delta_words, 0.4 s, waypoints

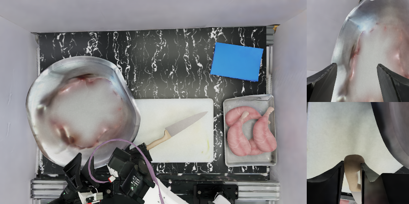R -47 732 -213, -13 99 -1, -44 -4 90, 25. L -266 673 -235, 56 15 82, 37 84 -40, 65. Camera 852, -1 100 -2, 100 1 0

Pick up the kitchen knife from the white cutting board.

R right 11 up 9 away 49 tipnear 4 cw 22 tipleft 3 close 25 L right 45 down 5 tipaway 5 cw 6 tipleft 5 close 1
